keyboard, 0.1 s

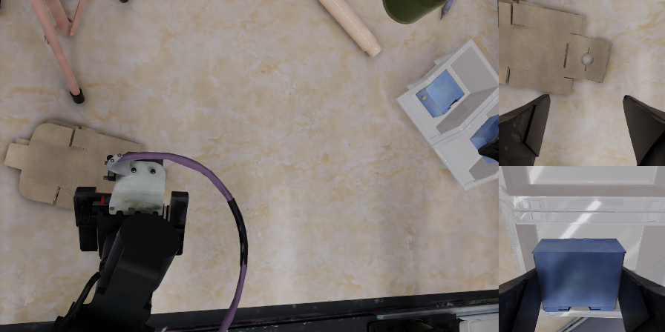R 653 625 100, -27 93 24, 76 5 65, 72. L -27 585 -32, 3 78 63, 100 0 -4, 80. Camera 703, 24 97 6, 97 -24 0

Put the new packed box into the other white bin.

R> f6 x11
